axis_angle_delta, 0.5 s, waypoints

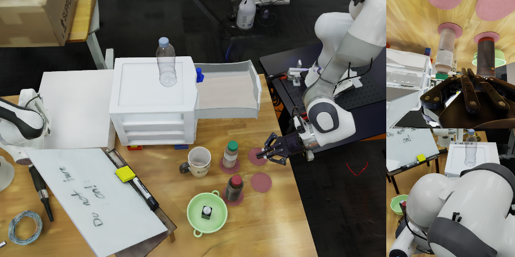R 474 302 162, 81 -18 -56, 13 98 -12, 5. Camera 888 728 1255, -16 -49 -86, -95 32 0

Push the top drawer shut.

position: -10.6 -13.7 6.7; rotation: -0.77 -0.39 -0.51 25.4; gripper: 0.0
